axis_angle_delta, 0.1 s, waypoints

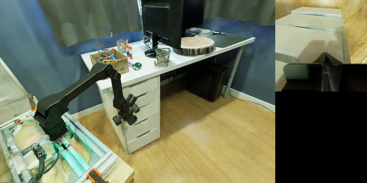R 422 96 -283, 36 38 -85, -92 33 -24, 0. Camera -40 -489 436, 59 58 -57, 66 -75 -8

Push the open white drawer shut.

position: -0.2 -0.5 0.0; rotation: 0.68 -0.72 -0.15 0.3
